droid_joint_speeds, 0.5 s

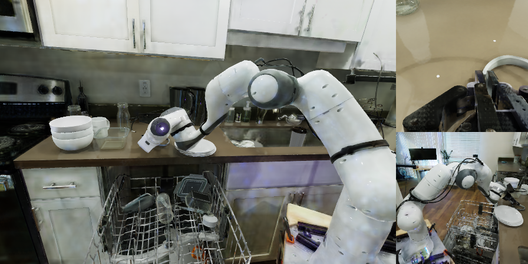R joints -17 45 10 -84 -99 145 -63, 831 -206 22, 60 -63 -50, -73 -68 -3, 6. Camera 224 544 419, 40 -85 -34, -89 -44 6

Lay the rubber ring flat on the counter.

[0.00, 0.00, 0.00, 0.00, 0.01, -0.01, -0.02, 0.75]
